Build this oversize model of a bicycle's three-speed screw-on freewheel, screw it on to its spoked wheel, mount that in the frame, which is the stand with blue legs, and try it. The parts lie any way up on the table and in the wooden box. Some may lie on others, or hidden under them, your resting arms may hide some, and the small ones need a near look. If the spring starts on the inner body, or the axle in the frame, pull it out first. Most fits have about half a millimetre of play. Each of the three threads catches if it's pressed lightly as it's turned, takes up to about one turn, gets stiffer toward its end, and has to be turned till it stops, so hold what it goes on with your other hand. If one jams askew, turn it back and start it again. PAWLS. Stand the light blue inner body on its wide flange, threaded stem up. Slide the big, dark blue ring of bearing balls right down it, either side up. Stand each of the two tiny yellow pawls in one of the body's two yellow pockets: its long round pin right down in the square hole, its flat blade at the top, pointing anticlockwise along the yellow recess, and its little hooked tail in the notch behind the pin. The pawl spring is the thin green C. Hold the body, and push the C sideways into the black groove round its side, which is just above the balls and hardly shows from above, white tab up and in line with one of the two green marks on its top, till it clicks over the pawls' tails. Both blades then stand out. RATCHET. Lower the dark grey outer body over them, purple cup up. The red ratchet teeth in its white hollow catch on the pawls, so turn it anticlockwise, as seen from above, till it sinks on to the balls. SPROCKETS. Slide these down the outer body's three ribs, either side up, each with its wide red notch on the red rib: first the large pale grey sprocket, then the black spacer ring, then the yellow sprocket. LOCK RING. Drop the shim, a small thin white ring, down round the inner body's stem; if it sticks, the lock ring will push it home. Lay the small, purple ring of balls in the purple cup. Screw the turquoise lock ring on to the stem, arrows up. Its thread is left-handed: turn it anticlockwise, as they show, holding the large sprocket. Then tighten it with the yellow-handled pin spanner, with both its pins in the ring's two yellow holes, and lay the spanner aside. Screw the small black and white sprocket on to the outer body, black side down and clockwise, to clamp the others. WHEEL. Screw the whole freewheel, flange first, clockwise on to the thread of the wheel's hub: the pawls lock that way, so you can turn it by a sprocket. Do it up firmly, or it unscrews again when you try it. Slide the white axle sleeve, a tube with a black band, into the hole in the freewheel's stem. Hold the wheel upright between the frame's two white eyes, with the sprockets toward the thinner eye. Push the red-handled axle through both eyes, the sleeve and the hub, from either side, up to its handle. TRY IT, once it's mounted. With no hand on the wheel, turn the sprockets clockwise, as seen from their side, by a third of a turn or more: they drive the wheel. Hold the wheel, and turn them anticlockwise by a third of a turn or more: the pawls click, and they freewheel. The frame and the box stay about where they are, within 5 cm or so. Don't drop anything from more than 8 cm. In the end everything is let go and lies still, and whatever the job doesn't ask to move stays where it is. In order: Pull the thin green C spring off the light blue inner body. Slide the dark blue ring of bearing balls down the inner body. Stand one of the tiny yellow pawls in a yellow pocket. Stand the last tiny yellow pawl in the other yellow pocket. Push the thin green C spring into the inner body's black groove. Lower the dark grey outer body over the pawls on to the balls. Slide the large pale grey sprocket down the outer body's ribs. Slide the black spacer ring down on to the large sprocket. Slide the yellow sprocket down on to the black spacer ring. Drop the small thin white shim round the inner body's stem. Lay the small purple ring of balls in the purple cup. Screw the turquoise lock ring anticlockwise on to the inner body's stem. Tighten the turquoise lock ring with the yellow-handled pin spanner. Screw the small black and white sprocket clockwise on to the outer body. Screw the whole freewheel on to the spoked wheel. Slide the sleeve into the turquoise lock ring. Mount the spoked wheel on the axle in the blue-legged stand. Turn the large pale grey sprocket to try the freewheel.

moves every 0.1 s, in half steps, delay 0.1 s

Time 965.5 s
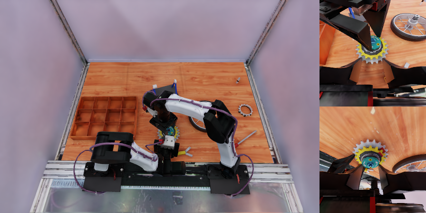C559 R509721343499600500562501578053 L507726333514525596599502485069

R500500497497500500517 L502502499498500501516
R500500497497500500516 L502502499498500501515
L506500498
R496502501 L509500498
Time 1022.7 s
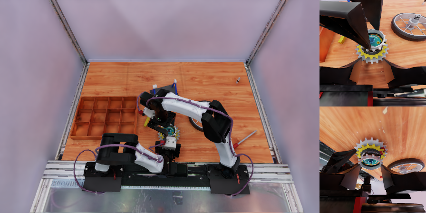C559 R509717342503600496545502589069 L508727332511525596599502488069

R491506505
R491506505
R491506505
R491506505
R491506505504500505490
R488504504
R488504504504500505490
R490502503
R490496503504500505490
R488492504505500506490
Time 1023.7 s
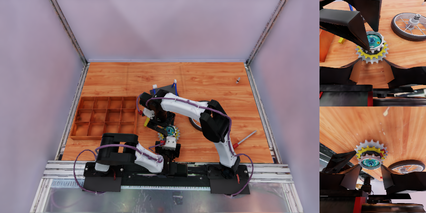C559 R508719343503600495545503589069 L508727332511525596599502488069

R490490503505500506490
R490490503505500506490
R490490503505500506490
R491490505505500506490
R490490503505500506490
R491490505505500506490
R491490505505500506490
R491490505506500505490
R491490505506500505490
R491490505504500505490
R491490502504500505490
R494492502
R494492502
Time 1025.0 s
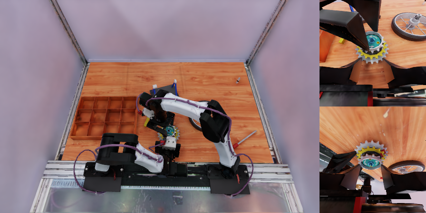C559 R507719343502600496545503589069 L508727332511525596599503488069

R496492501 L504500499
R497494500 L505502496
R497494500 L505502496
R497494500 L505502496
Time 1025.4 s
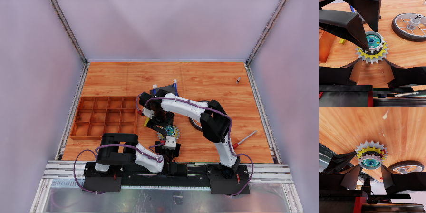C559 R507719343502600497545502589069 L508726332510524596599503489069

R498496501 L505502496
R498496501 L505502496
R500496500 L505502496
R500496500 L505502496
L505502496
L505504496
L505504496
L505504496
L505502496
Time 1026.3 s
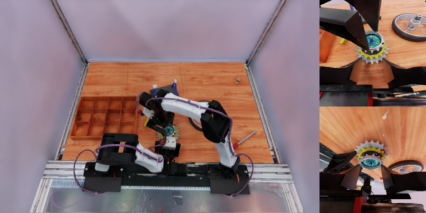C559 R507718343501600497545502589069 L508726332510524597599504489069

L505502496
L505502496
R502502499 L505502496
R504504499 L505502496
R506506498 L505502496
R509506498 L505502496
R507510500 L503502498
R506514498
R504518499
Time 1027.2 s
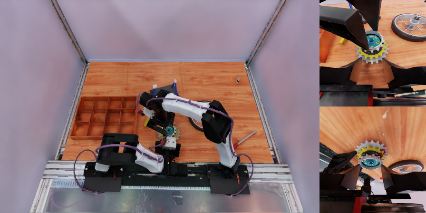C559 R507718343501600498545502589068 L508726332511524597599503488069

R504520499
R504520499
R503520500
R503520500
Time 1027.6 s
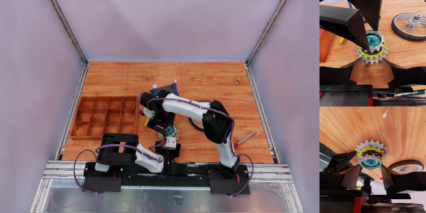C559 R508718343500600498545502589068 L508727332511524596599503488069

R503518500
R501518502
R501516502
R501514502
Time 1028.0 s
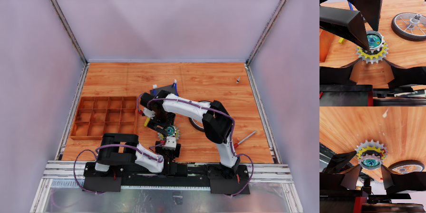C559 R508718343500600498545502589068 L508727332511525596599503488069

R501512502
R501512502
R501512502
R501510502
R503510500
R506510501
R507510500
R510508497
R510510497
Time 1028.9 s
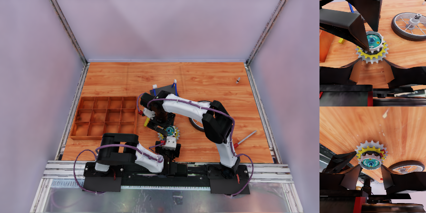C559 R508719343500600498545502589068 L508727332511525596599503488069

R510512497
R512510496
R511510494
R511510494
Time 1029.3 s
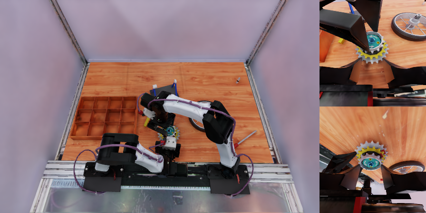C559 R508719343499600499545502589068 L508727332511525596599502488069

R511510494
R512510496
R512510496
R512510496
R511510494496498495490
R508508497496498495490
R506506498496498495490
R507504500496482495490
R507502500496466495490
R507502500496452495490
R508502501499442496490
